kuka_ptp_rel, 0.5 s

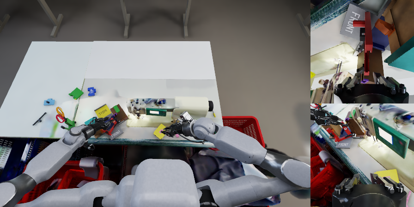R joints -101 -26 74 130 124 -41 0, 345 -42 208, 17 62 -76, 74 -59 -33, 26. L joints 49 21 7 -122 87 -10 -9, 444 303 131, 63 -39 -67, 50 87 -4, 29. Camera 59 -20 1171, 43 3 -90, 2 -100 -2

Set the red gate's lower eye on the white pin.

L: PTP_REL {A1 0.05, A2 0.02, A3 0.10, A4 0.27, A5 0.41, A6 0.30, A7 -0.64}
L: GRIP(0.0)
